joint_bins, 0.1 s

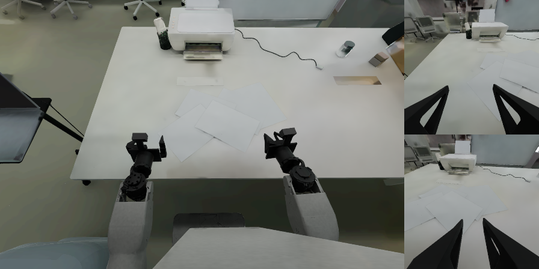R joints 29 -8 -1 125 -5 -28 4, 455 -227 188, 92 11 -38, 13 -99 1, 38. L joints -31 4 3 -127 5 27 -1, 442 255 193, 93 2 -36, 1 -100 -2, 89. Torso joints -221. Base. Head 0 63. Camera 164 60 786, 45 -1 -89, -1 -100 1

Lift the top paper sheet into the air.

123 119 132 123 128 124 137 92 128 128 128 128 128 128 128 252 128 128 128 128 128 128
